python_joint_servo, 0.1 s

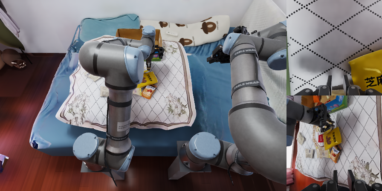R joints -108 -76 -112 -80 133 -13, 388 -330 330, 23 65 -73, 1 -75 -66, 20. L joints -104 -123 -91 -56 90 -284, 603 -26 36, -1 0 -100, -100 0 1, 21. Camera -192 -9 931, 53 2 -85, 0 -100 -2
right.servo_j([-1.882, -1.329, -1.961, -1.403, 2.330, -0.235])
right.gripper.move(0.020)
left.servo_j([-1.815, -2.141, -1.591, -0.984, 1.575, -4.963])
left.gripper.move(0.021)

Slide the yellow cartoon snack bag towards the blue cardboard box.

left.servo_j([-1.815, -2.145, -1.593, -0.978, 1.575, -4.963])
left.gripper.move(0.022)
